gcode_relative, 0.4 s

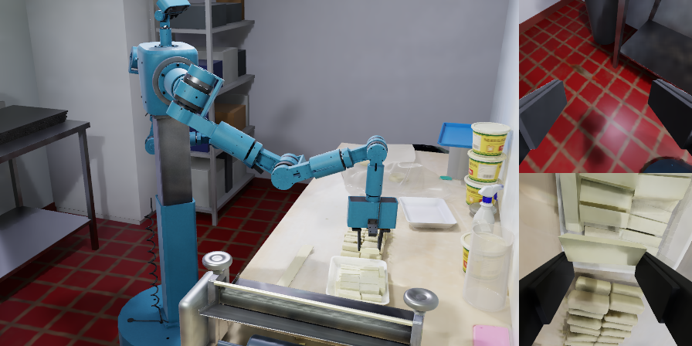R 434 -793 94, 0 1 -100, -91 40 1, 52. L 519 420 -71, 72 1 -69, 0 -100 -1, 72. Base. Head -46 49. Camera -398 -2076 876, 33 88 -34, 94 -35 0

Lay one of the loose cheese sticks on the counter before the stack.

T1 G91 G1 X1.8 Y54.9 Z7.9 A-0.2 B-0.2 C1.9 S49.8
M100 (base) 0.0 0.0 -0.1
